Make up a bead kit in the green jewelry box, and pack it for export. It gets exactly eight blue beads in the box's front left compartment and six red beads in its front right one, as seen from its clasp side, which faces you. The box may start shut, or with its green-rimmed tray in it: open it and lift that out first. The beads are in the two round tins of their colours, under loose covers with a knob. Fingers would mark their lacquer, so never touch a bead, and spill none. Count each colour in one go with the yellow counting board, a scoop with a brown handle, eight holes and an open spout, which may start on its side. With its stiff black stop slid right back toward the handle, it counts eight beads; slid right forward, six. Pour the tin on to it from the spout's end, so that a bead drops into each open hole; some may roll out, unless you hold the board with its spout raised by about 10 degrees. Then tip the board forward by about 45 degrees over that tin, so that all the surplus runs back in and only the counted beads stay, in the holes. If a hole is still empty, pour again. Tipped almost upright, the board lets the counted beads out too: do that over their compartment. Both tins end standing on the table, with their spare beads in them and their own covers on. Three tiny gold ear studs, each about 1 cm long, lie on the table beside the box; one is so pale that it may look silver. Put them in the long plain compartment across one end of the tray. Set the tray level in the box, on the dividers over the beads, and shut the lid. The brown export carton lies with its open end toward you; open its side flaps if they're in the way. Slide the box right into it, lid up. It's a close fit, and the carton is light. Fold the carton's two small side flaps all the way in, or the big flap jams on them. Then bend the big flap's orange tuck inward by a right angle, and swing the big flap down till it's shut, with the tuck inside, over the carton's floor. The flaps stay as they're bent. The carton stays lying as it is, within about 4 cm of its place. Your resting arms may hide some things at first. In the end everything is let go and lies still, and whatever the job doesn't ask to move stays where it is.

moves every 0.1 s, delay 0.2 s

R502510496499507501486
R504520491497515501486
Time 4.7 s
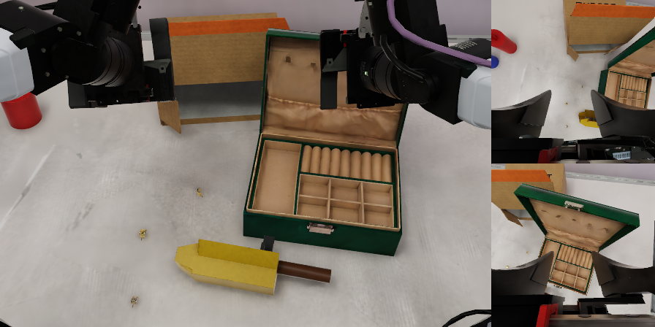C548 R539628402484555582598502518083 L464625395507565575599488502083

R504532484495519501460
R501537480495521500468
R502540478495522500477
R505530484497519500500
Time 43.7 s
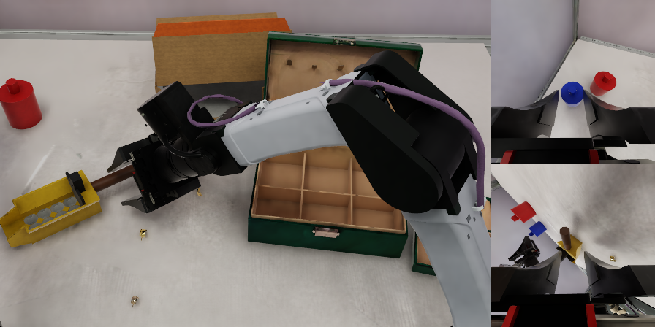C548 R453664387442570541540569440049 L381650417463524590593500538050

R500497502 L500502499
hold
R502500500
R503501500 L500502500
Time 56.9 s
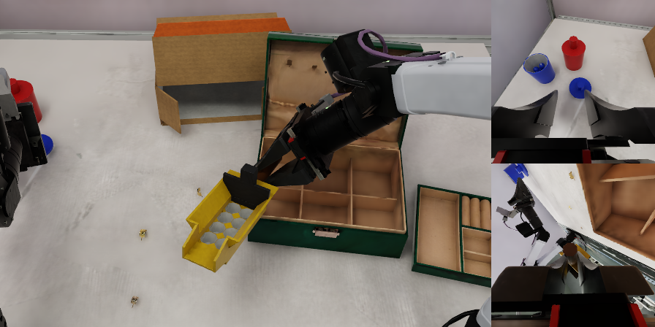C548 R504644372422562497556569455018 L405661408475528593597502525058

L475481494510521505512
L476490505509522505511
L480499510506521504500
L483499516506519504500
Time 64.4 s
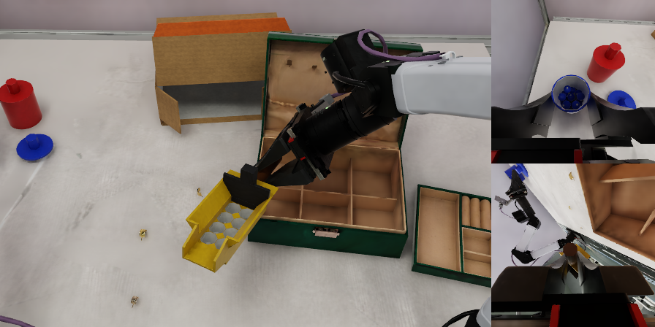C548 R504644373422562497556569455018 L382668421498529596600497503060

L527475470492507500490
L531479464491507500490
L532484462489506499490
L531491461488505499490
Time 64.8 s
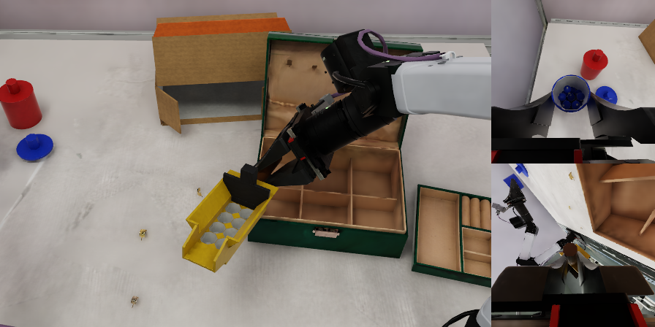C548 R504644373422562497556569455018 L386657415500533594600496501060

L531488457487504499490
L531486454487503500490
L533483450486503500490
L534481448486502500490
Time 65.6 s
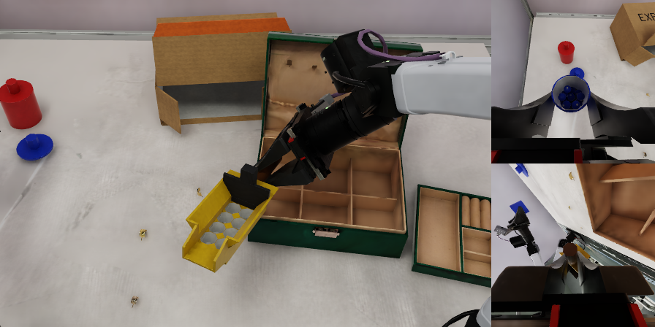C548 R504644373422562497556569455018 L405641392506546588600495496060

L525489461487499496490
L526486462488499497490
L527484461489499497490
L526485460489499498490
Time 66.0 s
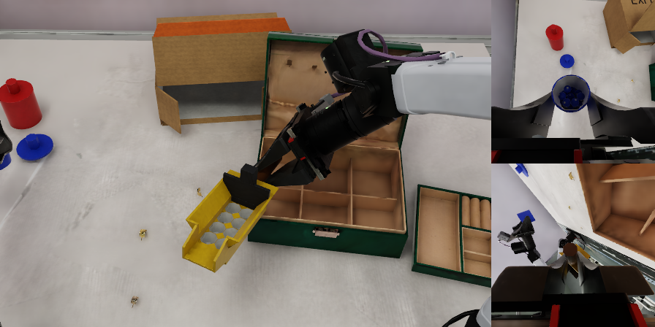C548 R504644373422562497556569455018 L413637382509555583600491495060

L526487459488498498490
L527486459488498499490
L527484460489498500490
L522486464490497500490
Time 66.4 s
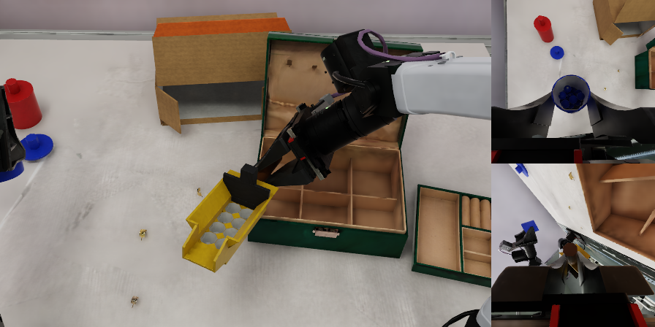C548 R504644373422562497556569455018 L421632374511559580599490493060

L521487465491497500490
L521487466491496500490
L523490468490496500490
L524489469491496501490
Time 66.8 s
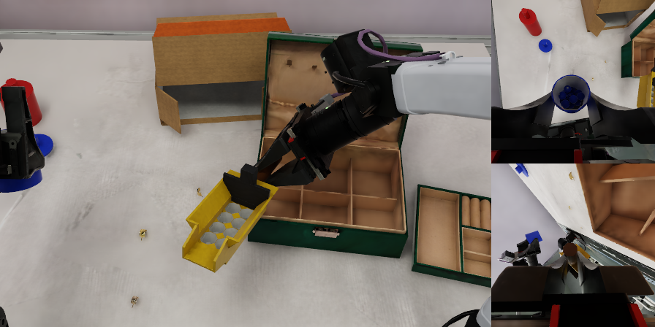C548 R504644373422562497556569455018 L432626364515564575599489489060

L520491472492494501490
L518493474492493501490
L518494475492493501490
L519494476492492501490
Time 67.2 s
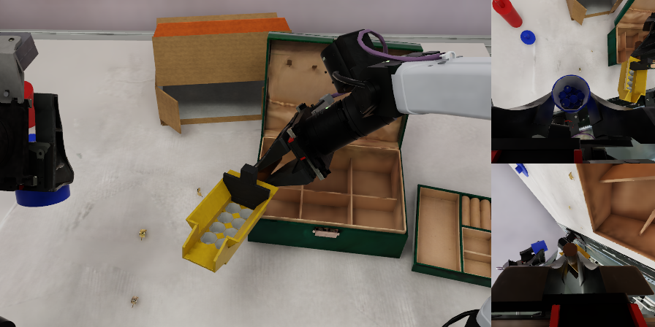C548 R504644373422562497556569455018 L444622356522568570597486482060

L521494477493493500490
L522495478493493500490
L515496484495493500490
L516496484495494500490
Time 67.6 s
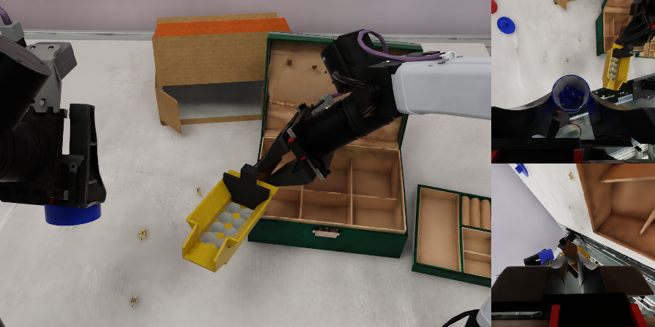C548 R504644373422562497556569455018 L457621346528574561596482479060

L519497483495495500490
L524496480494497500490
L519497485496497501490
L519499487495497501490
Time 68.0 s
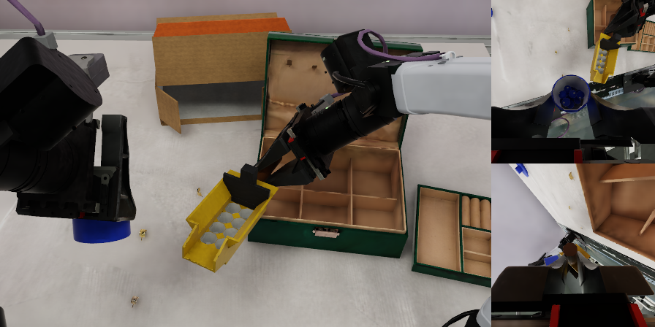C548 R504644373422562497556569455018 L465620341530578555595478479060

L520501486495497501490
L525500482495499501490
L520499485496499500490
L521502487495500500490
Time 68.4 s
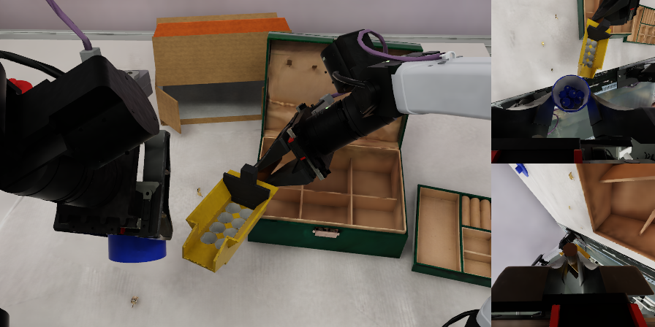C548 R504644373422562497556569455018 L475621335530582549595477479060

L521503490495500499490
L524502490495502497490
L525502490496503497490
L521500491496503497490
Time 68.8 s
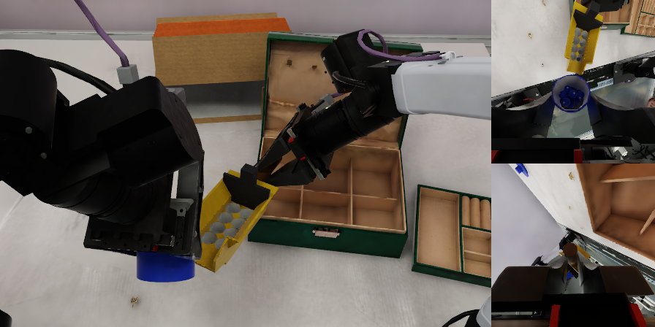C548 R504644373422562497556569455018 L483624331531585544595477479060

L516498492497502497490
L511499498499503498490
L507500502500503499490
L504501505501504500490
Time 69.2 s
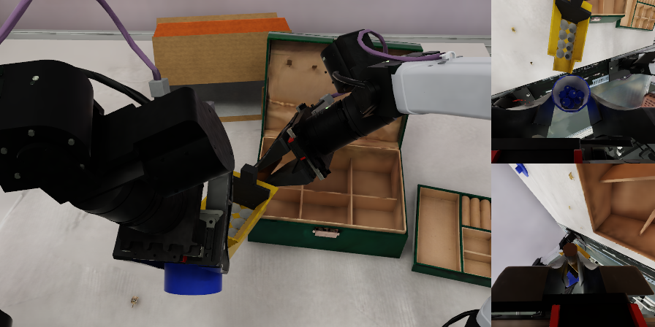C548 R504644373422562497556569455018 L490626328534586538593473477060

L502504506502505502490
L500507508503506503490
L499509509503506504490
L496509507503505504490
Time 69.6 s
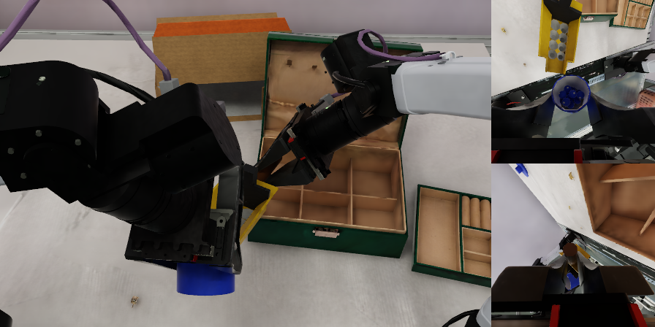C548 R504644373422562497556569455018 L493625328538585537592470475060

L495508505502504504490
L494507503502503504490
L493506503502502504490
L492506503502502504490
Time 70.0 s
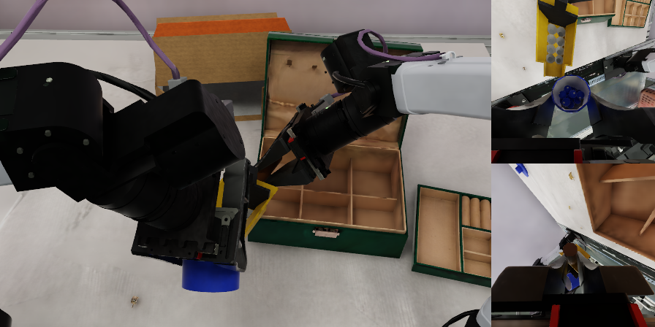C548 R504644373422562497556569455018 L494626329540584537591469472060

L492506503502501505490
L492505503502501504490
L494502503501500503490
L494502502
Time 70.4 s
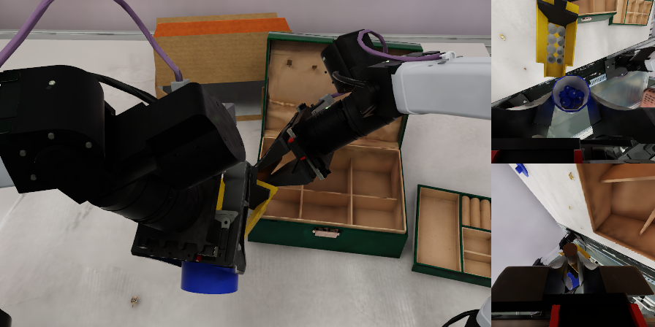C548 R504644373422562497556569455018 L494627329539585536591471470060

L495501502
L496501501
L497500500
hold
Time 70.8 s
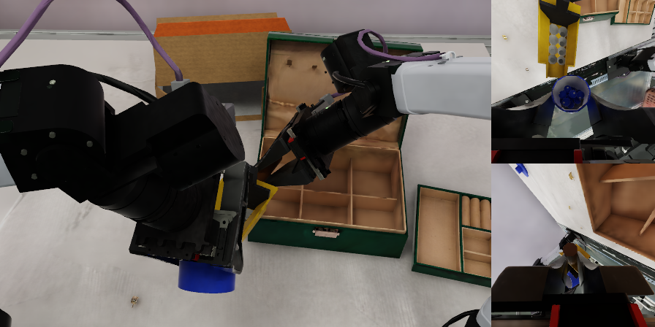C548 R504644373422562497556569455018 L493627330538585537591473470060

hold
hold
hold
L501499500
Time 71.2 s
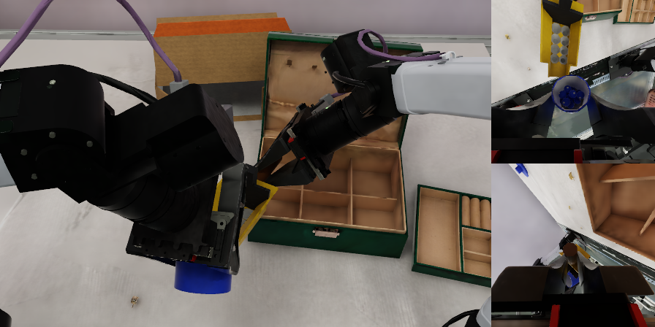C548 R504644373422562497556569455018 L492628330536586537592474470060

L502498500
L502499500
L502499500
L502499500
L498501495495503502490
L495503490491506504490
L495503490485507504490
L497501490481507504490
L501497493480506502490
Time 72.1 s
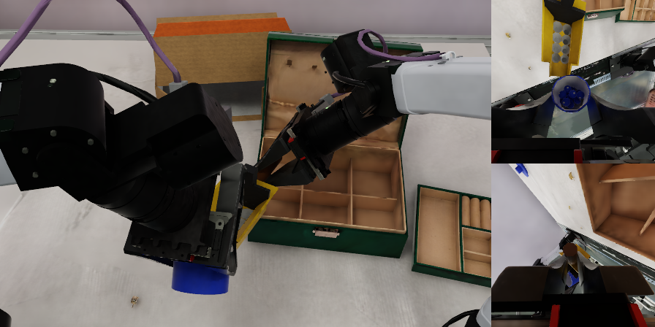C548 R504644373422562497556569455018 L490629330534588533592475470060

L503495492479506501490
L503495492480506500490
L503495493480506500490
L502495492482505500490
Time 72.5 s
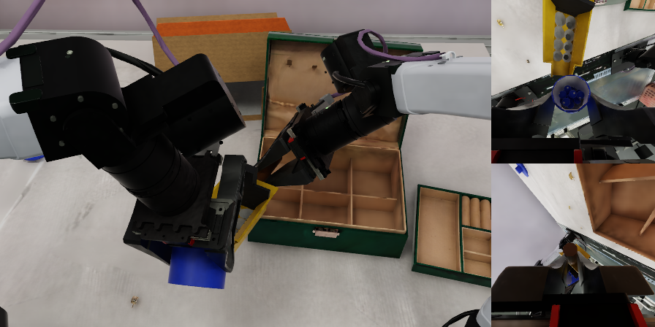C548 R504644373422562497556569455018 L490628331532593518593473475060

L502494492483505500490
L502494490483505499490
L502494490484504499490
L501494490484504499490
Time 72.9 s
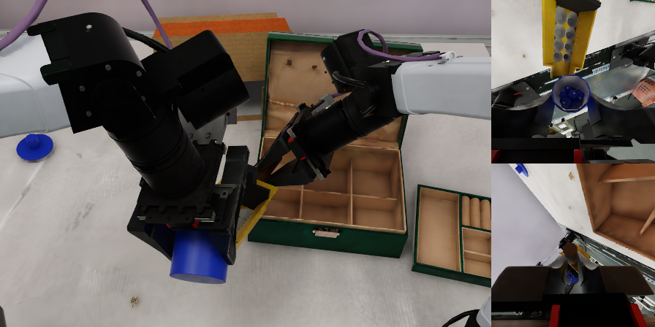C548 R504644373422562497556569455018 L491628332531595508593471478060

L501494489484504499490
L501493490483504499490
L502493490483504499490
L502493490483503498490
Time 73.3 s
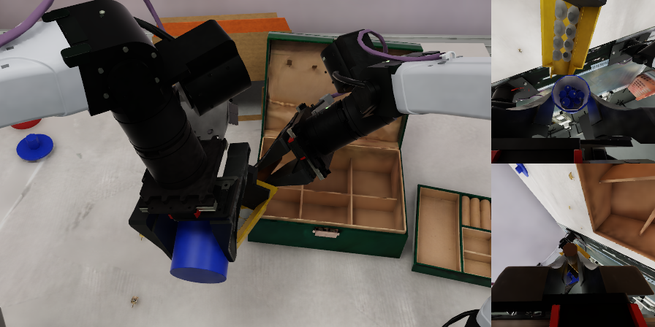C548 R504644373422562497556569455018 L491628332530595497594470482060

L501493490484503498490
L501492489484503498490
L501491490485503498490
L502490490485503498490
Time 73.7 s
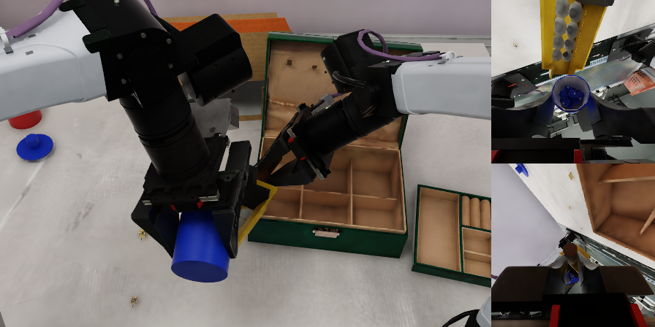C548 R504644373422562497556569455018 L491628333529595487594469486060

L501491489485503498490
L501490489485503498490
L501490489484503498490
L501490489484503498490
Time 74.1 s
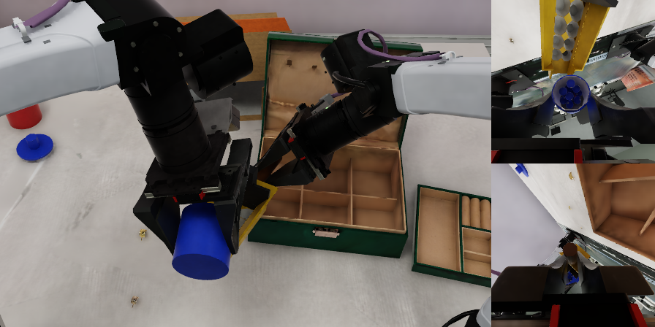C548 R504644373422562497556569455018 L491627333528594479594469489060

L501490490484503498490
L500490489484502498490
L500489489484502498490
L501489490484502497490
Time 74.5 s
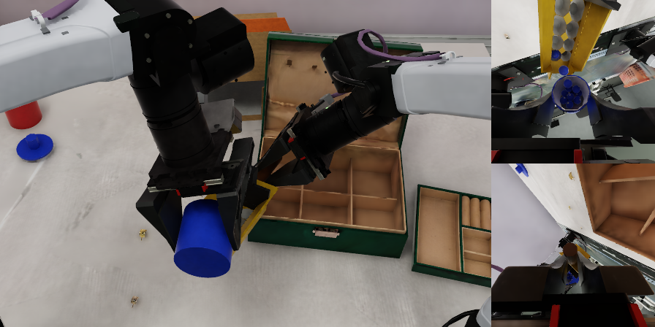C548 R504644373422562497556569455018 L492627334528592472594468491060

L501489490484502497490
L502490491487501498490
L503491492489500498490
L504492494493500498490
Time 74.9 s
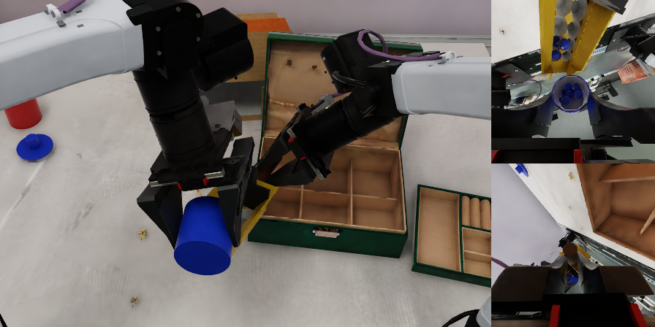C548 R504644373422562497556569455018 L492627335527590465595468493060

L504493495495499497490
L503494495495499497490
L503494495495499497490
L502494494494499498490
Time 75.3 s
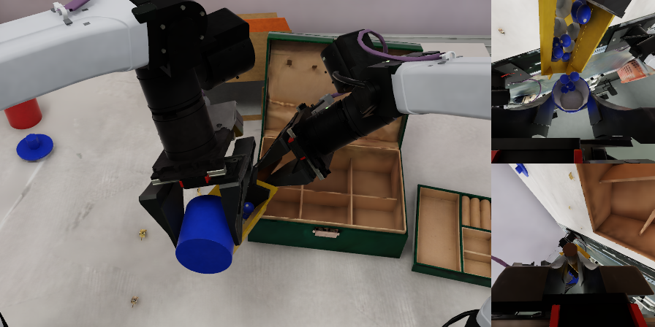C548 R504644373422562497556569455018 L492627335527590465595469493060

L502494494494499498490
L502494494494499498490
L502494494494499498490
L505497499501497498490
